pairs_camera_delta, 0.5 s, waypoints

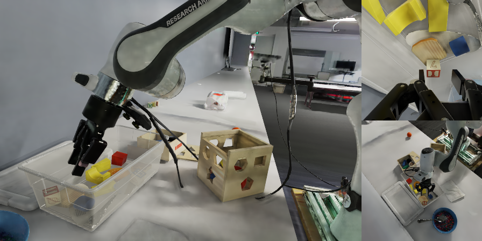R -241 103 515, -46 89 5, 56 33 -76, 48. Camera 357, 8 -96 -29

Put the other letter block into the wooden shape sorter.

position x=-15 y=+20 z=-6 rotation rx=-2.2 ry=+0.0 rz=+0.5
